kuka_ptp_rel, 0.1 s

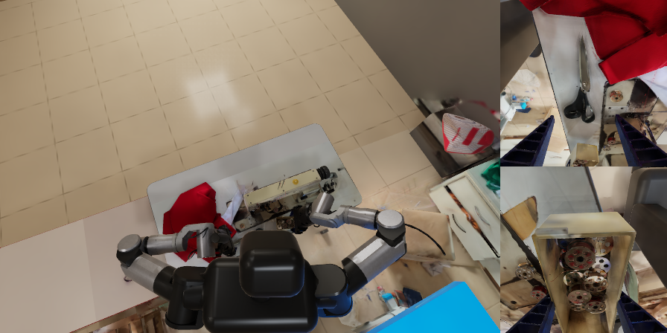R joints -72 -76 93 -119 100 -41 -120, 274 -181 58, 0 22 -97, -100 -1 -1, 61. L joints -35 65 -54 -149 51 79 -106, 190 107 110, 8 -24 -97, 94 34 -1, 70. Camera 45 20 1340, 39 0 -92, -2 -100 -1

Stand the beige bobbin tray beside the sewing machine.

R: PTP_REL {A1 1.09, A2 -2.86, A3 -0.03, A4 1.67, A5 -3.56, A6 0.96, A7 -4.76}
R: GRIP(40.4)
L: GRIP(70.5)
